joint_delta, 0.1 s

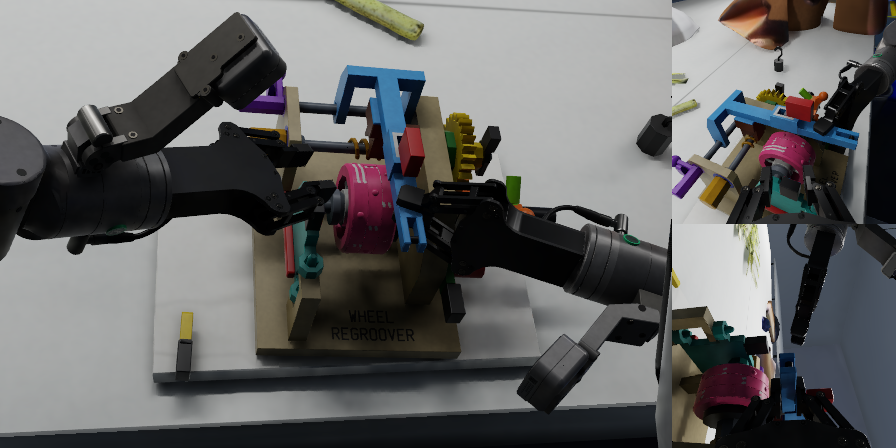R joints 55 58 -95 -102 -31 -14 -28, 407 -17 179, 39 92 -2, 7 -1 100, 12. L joints -83 68 107 -111 -73 0 -22, 423 63 198, 35 -87 -36, -92 -38 2, 30. Camera 2 203 750, 55 -23 -81, -12 -97 19

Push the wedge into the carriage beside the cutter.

R500500500500500500500488 L583606563345560442735498
